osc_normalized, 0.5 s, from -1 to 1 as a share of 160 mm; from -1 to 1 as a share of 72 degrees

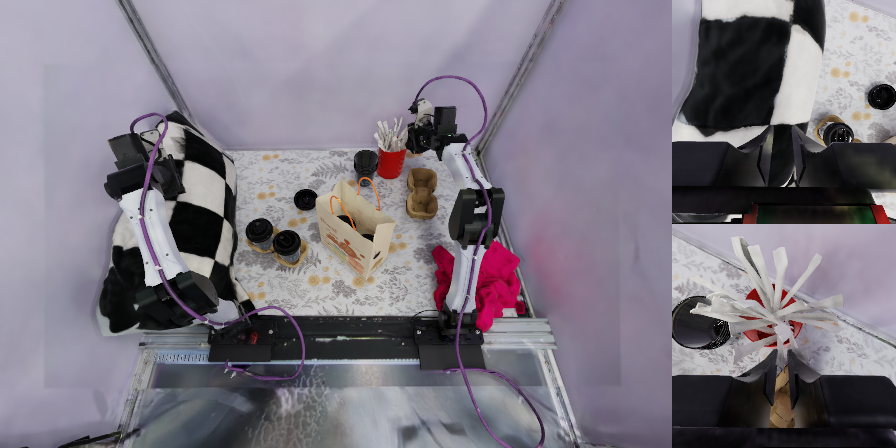R 599 -233 190, 75 39 -54, 47 -88 1, 11. L 316 456 312, 67 22 -71, 32 -95 0, 24. Camera -184 4 957, 51 2 -86, 1 -100 -2

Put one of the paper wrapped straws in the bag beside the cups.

[-0.002, 0.002, -0.004, -0.001, 0.001, 0.000, 0.96, 0.000, 0.000, 0.000, 0.000, 0.000, 0.000, 0.44]
